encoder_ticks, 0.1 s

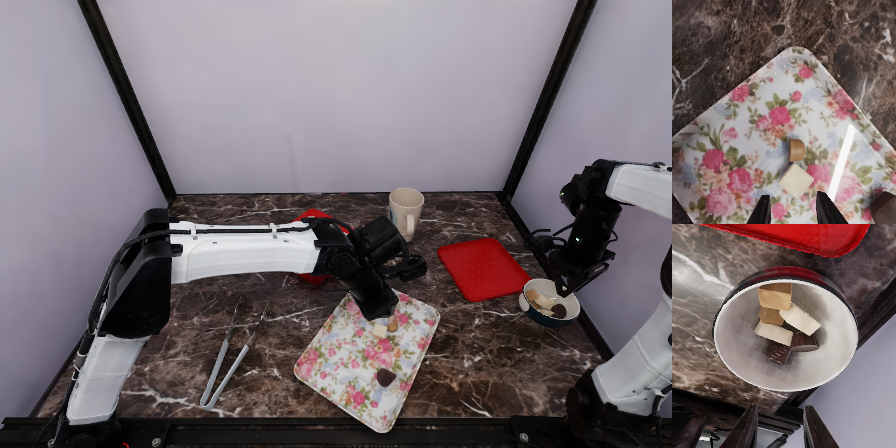R joints -10 95 74 -78 6 -38, 246 -471 115, -17 -5 -98, 43 -90 -3, 31. L joints -66 126 106 -43 1 2, 216 -93 98, 17 -43 -89, -93 -36 0, 30. Camera -171 -3 652, 76 1 -65, 0 -100 -1
1936,3125,2890,1161,2111,1611,31,1294,3479,3257,1562,2057,2076,30

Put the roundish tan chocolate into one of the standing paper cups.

1936,3125,2890,1161,2111,1611,31,1290,3509,3288,1540,2054,2079,31
